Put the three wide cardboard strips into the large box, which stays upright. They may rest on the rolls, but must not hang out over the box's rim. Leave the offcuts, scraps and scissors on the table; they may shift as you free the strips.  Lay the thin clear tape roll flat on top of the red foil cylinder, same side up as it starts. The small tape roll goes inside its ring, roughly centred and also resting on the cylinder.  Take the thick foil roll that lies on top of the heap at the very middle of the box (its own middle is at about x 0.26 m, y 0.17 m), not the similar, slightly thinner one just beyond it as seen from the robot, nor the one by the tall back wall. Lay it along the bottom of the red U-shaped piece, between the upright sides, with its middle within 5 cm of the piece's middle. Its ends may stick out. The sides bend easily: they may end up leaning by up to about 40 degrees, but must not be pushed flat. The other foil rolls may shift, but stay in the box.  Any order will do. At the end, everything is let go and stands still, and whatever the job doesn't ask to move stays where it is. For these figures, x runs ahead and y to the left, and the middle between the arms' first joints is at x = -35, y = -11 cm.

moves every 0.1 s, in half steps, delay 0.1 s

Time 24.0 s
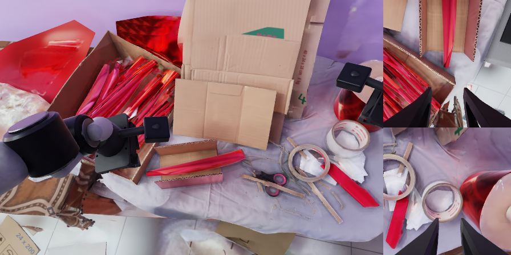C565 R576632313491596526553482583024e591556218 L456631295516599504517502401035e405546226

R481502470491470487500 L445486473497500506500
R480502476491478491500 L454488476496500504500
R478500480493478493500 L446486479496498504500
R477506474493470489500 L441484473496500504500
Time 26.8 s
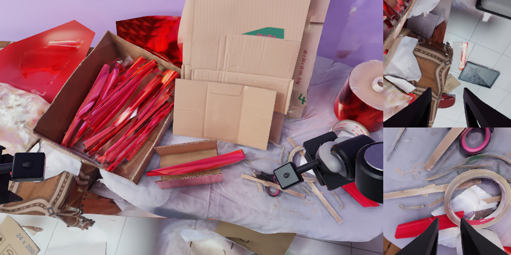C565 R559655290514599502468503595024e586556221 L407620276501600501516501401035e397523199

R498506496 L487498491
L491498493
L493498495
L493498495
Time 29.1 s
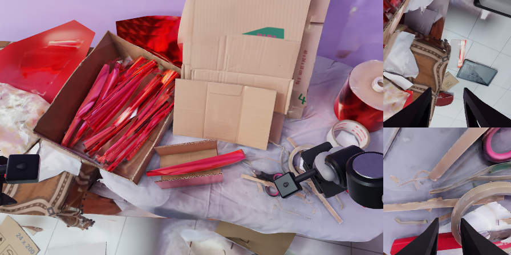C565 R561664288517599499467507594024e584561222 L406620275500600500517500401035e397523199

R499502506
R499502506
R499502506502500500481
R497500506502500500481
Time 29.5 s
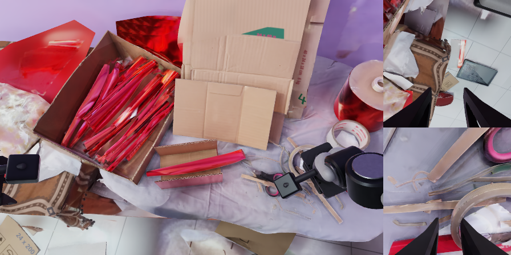C565 R561665289517599499467506594013e584562222 L406620275500600500517500401035e397523199

R496500504502500500492
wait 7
R500490502
R500478502
R504462502
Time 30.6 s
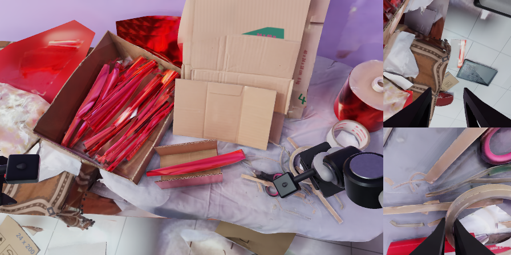C565 R560664289516599500466505594010e584561222 L406620275500600500517500401035e397523199

R505446506
R513432507502512502491
R511424505504520504491
R515412507507526505491
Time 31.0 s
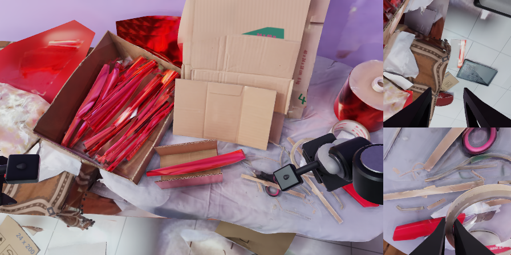C565 R560653290514599502471502596009e587555220 L406620275500600500517500401035e397523199

R519400514509528505491
R533396533511530505491
R542400542511532505491
R547430546509528505491
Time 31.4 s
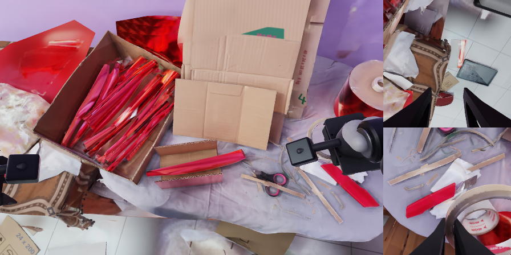C565 R565634296511599507493494600009e590548217 L406620275500600500517500401035e397523199

R545456546507524505491
R546472542503522506491
R542484544503522506491
R539494549505520508491
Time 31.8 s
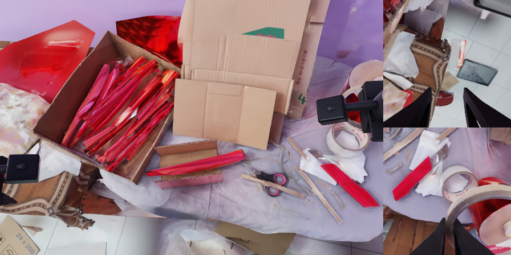C565 R576625307510599512510487599009e590546218 L406620275500600500517500401035e397523199

R538504545505520508491
R538510545505520508491
R537510549505520506491
R532510545503518506491
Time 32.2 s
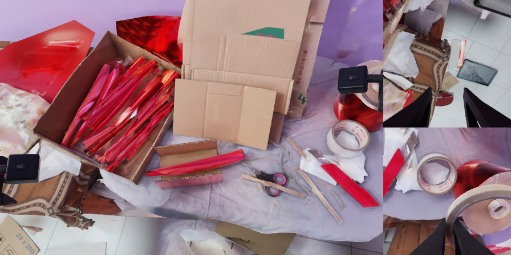C565 R586626317508599514526484595009e586550223 L406620275500600500517500401035e397523199

R517508529502510504491
R506518520
R506528516500502502491
R503528514
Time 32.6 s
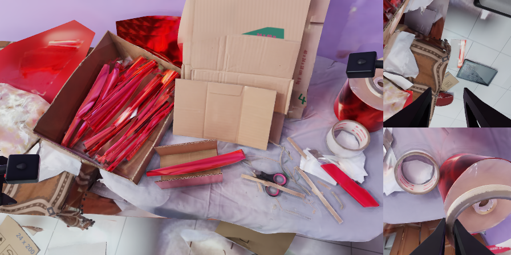C565 R590629322507599515532483593009e582554228 L406620275500600500517500401035e397523199

R503522512
R501516512500500502491
R501510512
R501510508500502502491
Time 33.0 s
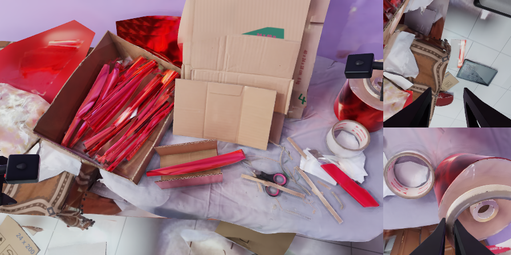C565 R591633324507599515533483593009e579556230 L406620275500600500517500401035e397523199

R501508506
R501508506
R503508506
R501508506
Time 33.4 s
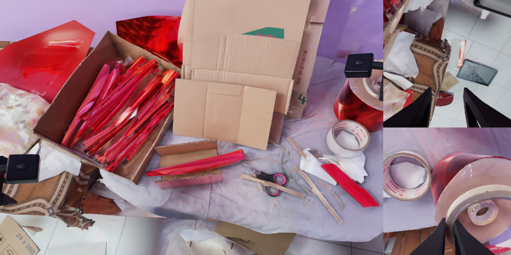C565 R592635326507599515534483593009e577558232 L406620275500600500517500401035e397523199

R498506504
R498502504
hold
hold
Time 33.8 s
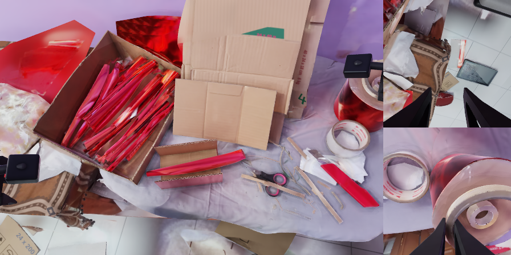C565 R592635326506599515534484593009e576558233 L406620275500600500517500401035e397523199

hold
hold
R500504500502502500491
R502506502
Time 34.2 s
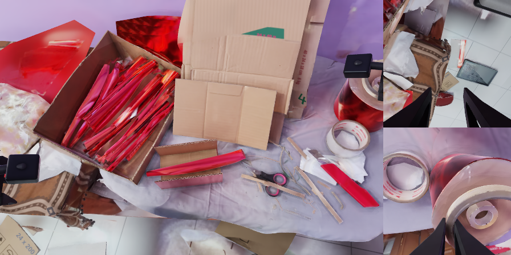C565 R592635327507599516534483593009e576558233 L406620275500600500517500401035e397523199

R502510500
R500510500502500500491
R502512500
R502512498
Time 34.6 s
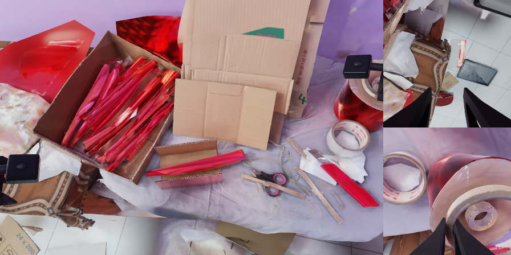C565 R592637327507598517534482592009e575559233 L406620275500600500517500401035e397523199

R500508500
R500504500
R500504500502500500514
R500502500502500500512
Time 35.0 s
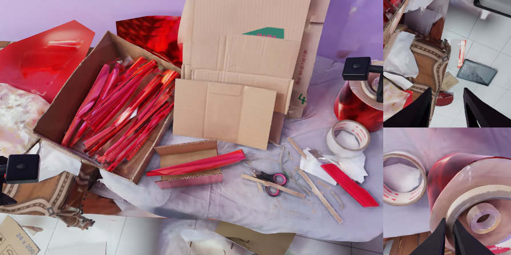C565 R592638327507598518534481592010e575560233 L406620275500600500517500401035e397523199

R502504498500500500510
hold
hold
hold
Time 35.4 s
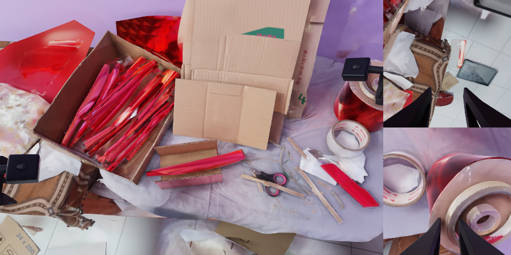C565 R592639327507598518534481592020e575560233 L406620275500600500517500401035e397523199

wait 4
R498496500
R498494500
R498488500
R504484498
R506478497
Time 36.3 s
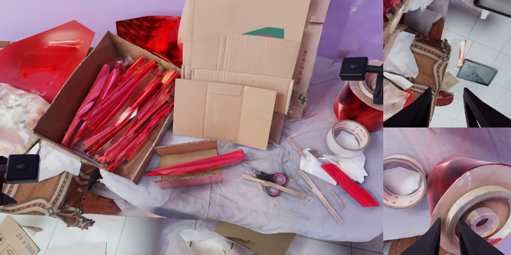C565 R591638327507598518534481592020e576559232 L406620275500600500517500401035e397523199

R504474500
R502464502
R502462502
R485452491500506504511
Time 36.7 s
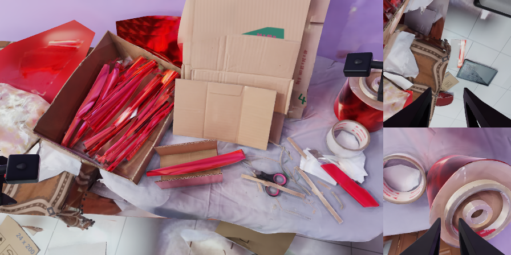C565 R591633327507598519534480592020e578557231 L406620275500600500517500401035e397523199

R468444481501512508511
R453466472501516512506
R451492469503520512500
R446512465503520514500
